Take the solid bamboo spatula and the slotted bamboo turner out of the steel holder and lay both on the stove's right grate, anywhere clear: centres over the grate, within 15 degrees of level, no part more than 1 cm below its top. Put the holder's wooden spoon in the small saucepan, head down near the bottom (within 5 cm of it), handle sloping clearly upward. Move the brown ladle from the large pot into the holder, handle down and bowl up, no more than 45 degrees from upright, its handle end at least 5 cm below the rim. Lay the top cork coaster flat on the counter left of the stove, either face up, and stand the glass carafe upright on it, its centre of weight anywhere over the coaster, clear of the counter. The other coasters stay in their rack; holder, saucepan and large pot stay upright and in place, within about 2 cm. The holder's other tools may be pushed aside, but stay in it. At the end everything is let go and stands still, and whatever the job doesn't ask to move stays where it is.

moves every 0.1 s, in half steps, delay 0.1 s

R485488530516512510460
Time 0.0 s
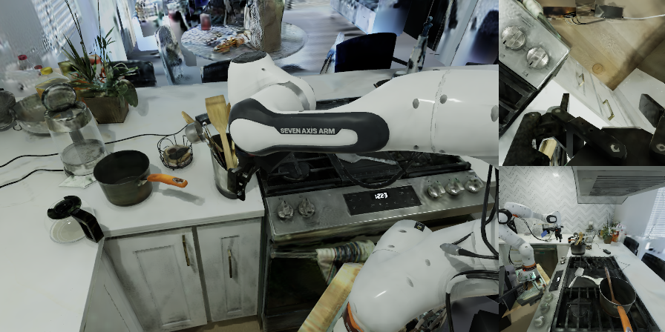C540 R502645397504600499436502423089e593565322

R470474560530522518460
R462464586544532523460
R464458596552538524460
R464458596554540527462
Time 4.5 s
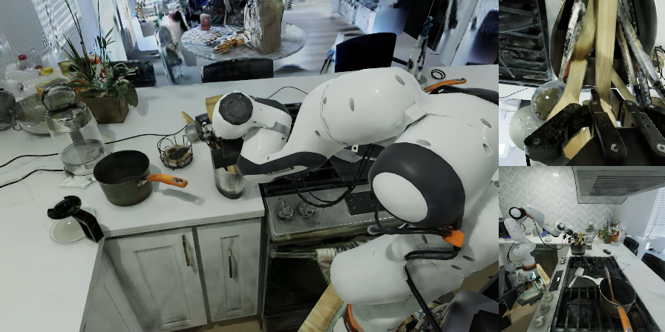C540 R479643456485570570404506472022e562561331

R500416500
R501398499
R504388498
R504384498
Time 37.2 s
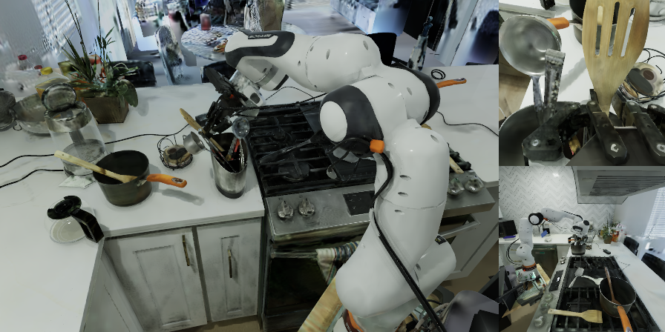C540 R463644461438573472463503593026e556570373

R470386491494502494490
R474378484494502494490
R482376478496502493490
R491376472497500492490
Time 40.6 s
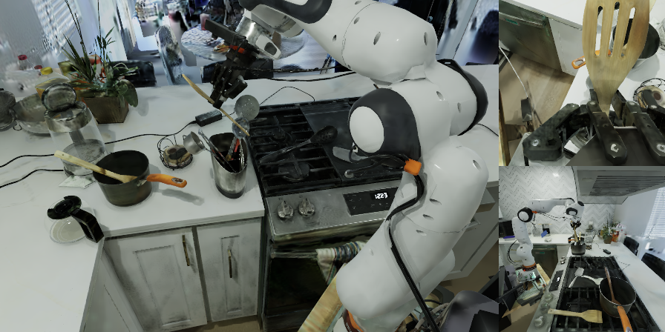C540 R482609441450579463442502581026e564563358

R672562523503456514490
R665560527503454514490
R662558530503452514490
R658556534506452511490
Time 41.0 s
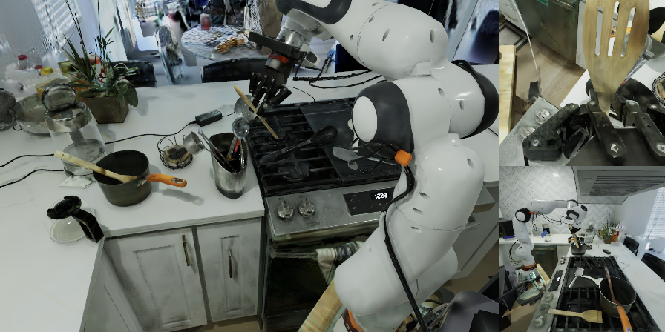C540 R510618445455576453426498567026e567564362

R657554539507452510490
R658552540511454505490
R659552541516454504490
R659554539521456501490
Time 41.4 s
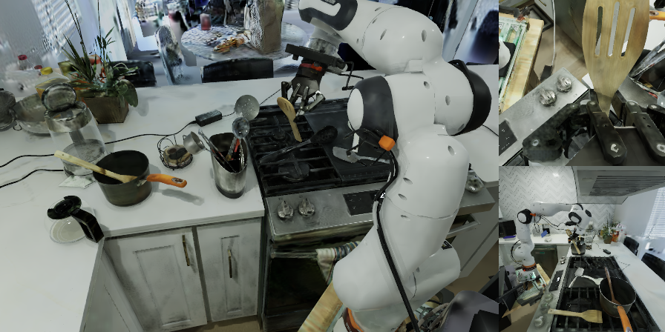C540 R536627451465578448413494550026e569567369

R661554537525458497490
R659558533531460494490
R659560536538462492490
R656566533545462490490
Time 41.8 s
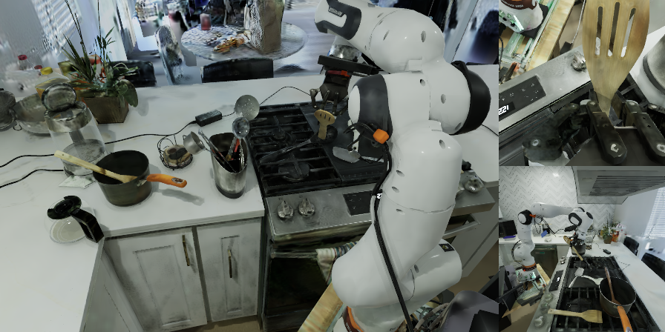C540 R562635457479586453405494531026e571567372

R656572525549464489490
R656572513553464487490
R654570506555464486490
R653570499555464486490
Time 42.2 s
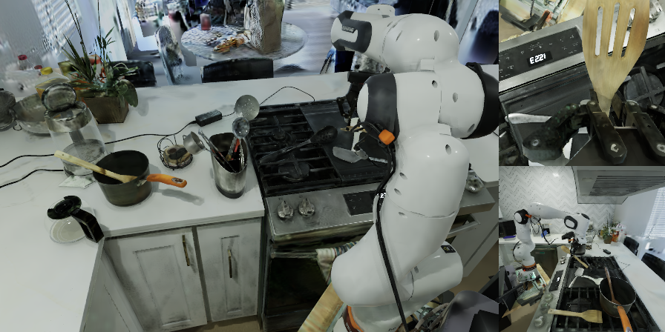C540 R588646465494596473401498515026e574565366

R650570499555464486490
R647572499555464486490
R646574501555464486490
R639570502549466486490
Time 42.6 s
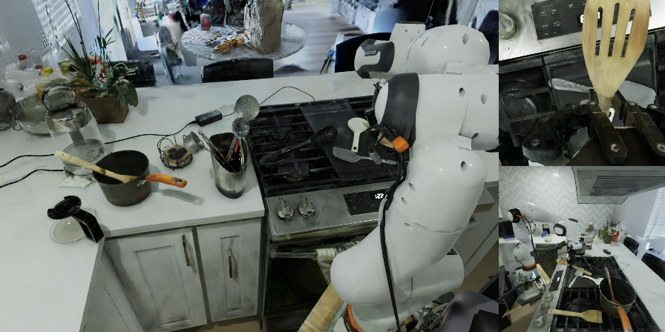C540 R614656469505600499400505501026e578563358

R633566505544468486490
R623558513535472489490
R615552521530476492490
R608548534521484495490
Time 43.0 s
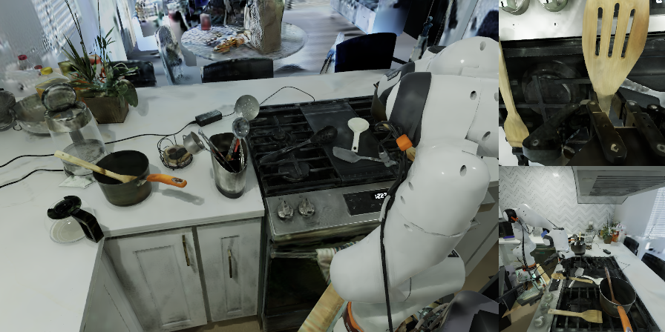C540 R636665471510598518401512490026e581563358

R609548543514488497490
R596542544508492497490
R585538548506494497490
R567538542504494498490
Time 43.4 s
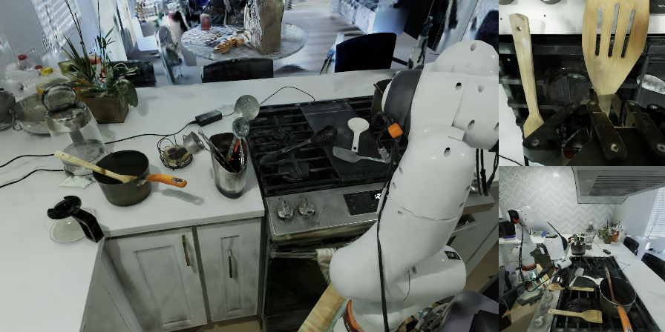C540 R651671475511597522402513488026e582566367

R553540537504494498490
R537542530504496498490
R525544523506496500490
R517542519506496500490
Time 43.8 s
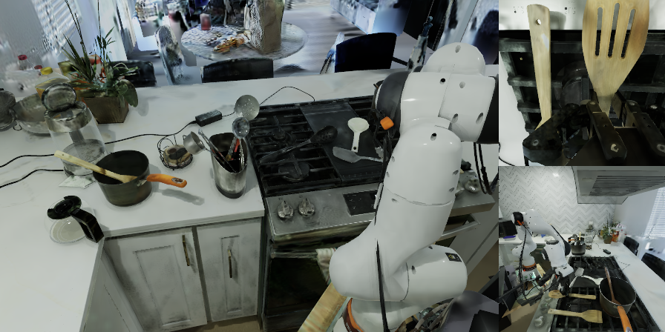C540 R657677478511597522402514488026e584570375

R512540517506496500490
R510526512506496500490
R506516511507496501490
R504506510507496501490
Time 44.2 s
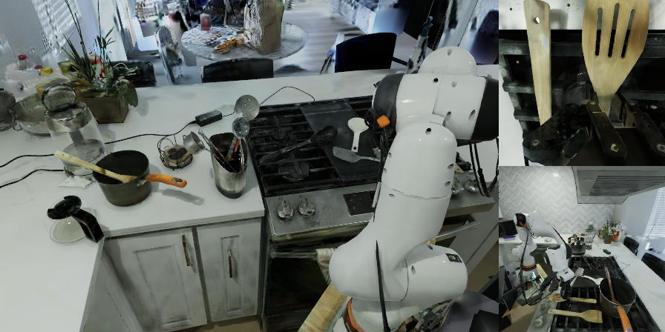C540 R658682479511597521402514487026e584572379

R503500508507496501490
R502500507507496501490
R500502506507496501490
R502502504506498500490
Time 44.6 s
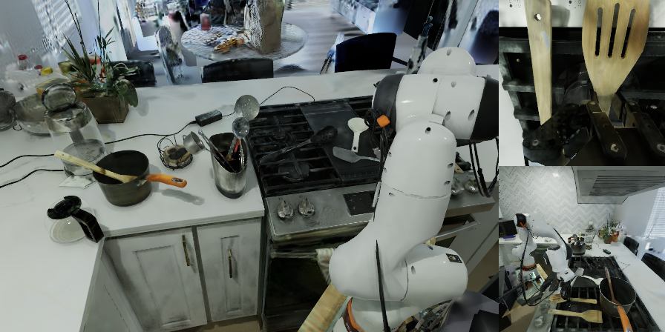C540 R659681480511597523402514487026e584572380

hold
R499502499
R496504496
R496504496
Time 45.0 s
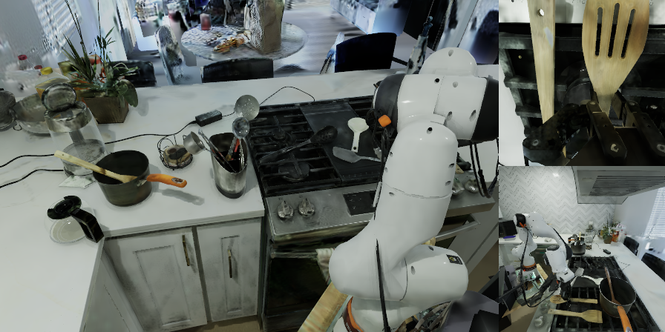C540 R659682481511596524402514486026e585572380

R496502496
R497500497
R497498497
R499496499
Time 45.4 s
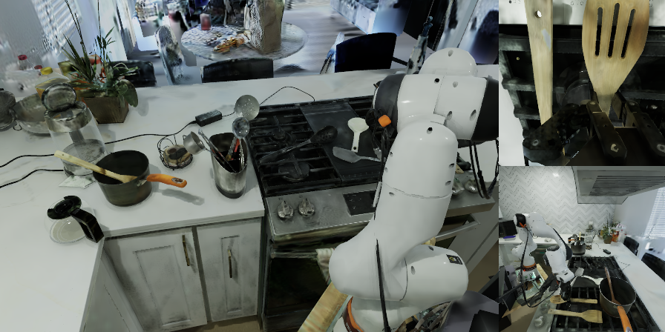C540 R659682480511596524402515487026e585572380

R499496499
R497494497501500501518
R497492497501500501518
R494470497501500501518
R493450496500500500512
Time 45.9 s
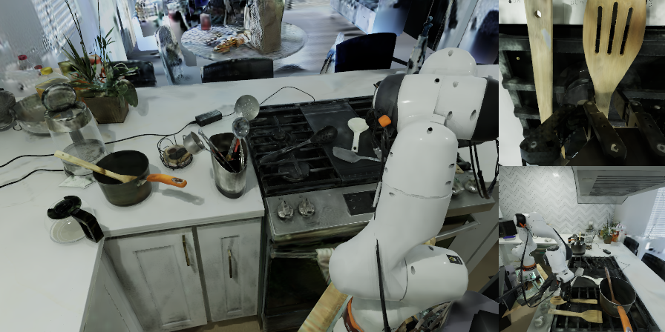C540 R659681481511596525402515487040e585572379

R486422500503504503500
R479402502502510504500
R466390512507528510500
R457388525514544514500
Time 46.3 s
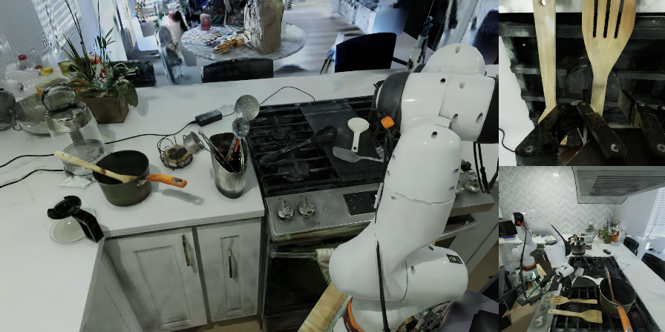C540 R657669483510595530401513491044e584569373

R449390537519558518500
R444394541522564521500
R445402547520568522500
R449406551519570524500
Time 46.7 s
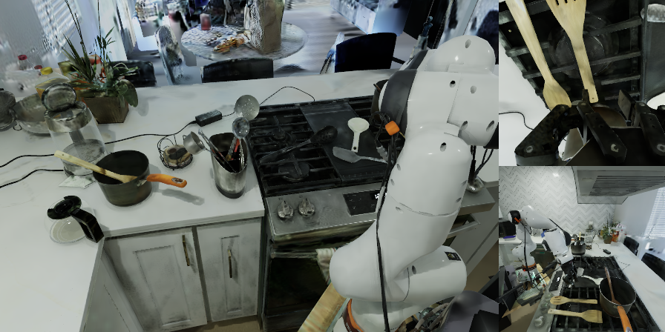C540 R647652490509591540402501521044e582566367

R455420556512570525500
R462430560503570528500
R465446566494570533500
R471458571487570537500
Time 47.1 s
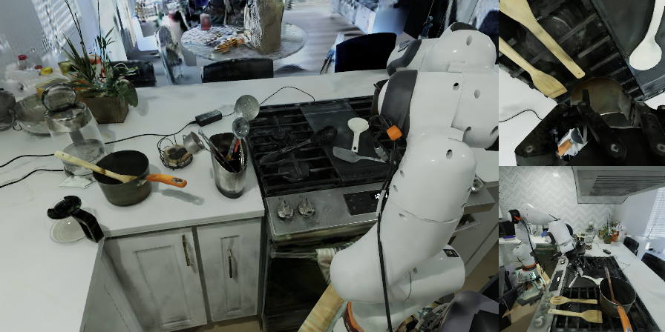C540 R638640499507590544416482551044e580565366

R476466580483570539500
R475472590481570540500
R473476595481570540500
R473476598481568540500
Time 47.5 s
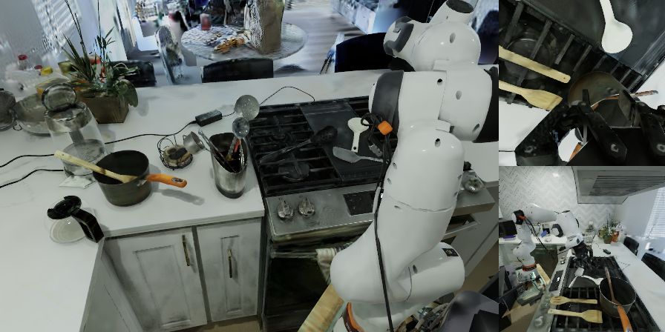C540 R631633508500593538443469576044e580570375

R474476597480568539500
R474476597478568540500
R478490592481560534500
R480506591482550527500
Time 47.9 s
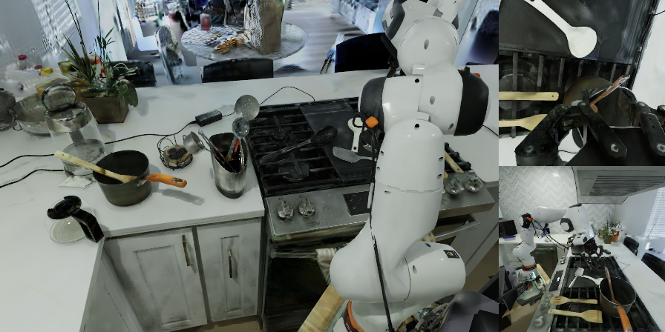C540 R626626520489593534477465591044e581578389

R484538587485534516500
R485564582487522507500
R491560558489514503500
R494546536490508502500
